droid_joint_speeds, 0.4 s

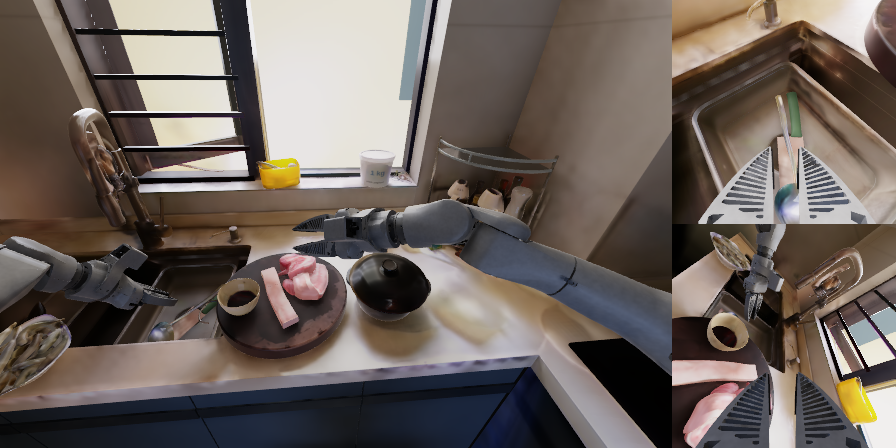R joints -10 -52 -51 -125 1 -18 33, 556 101 209, 45 79 -42, 64 4 76, 34. L joints 39 57 1 -78 -8 40 -58, 579 493 -20, 50 -25 -83, -52 -85 -5, 32. Base. Camera 46 23 580, 84 -1 -54, 0 -100 1

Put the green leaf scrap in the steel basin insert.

[0.00, -0.05, 0.05, -0.08, 0.05, -0.04, 0.02, 0.71, 0.00, 0.04, -0.03, -0.06, -0.01, 0.07, -0.03, 0.72, 0.000, 0.000, 0.000]
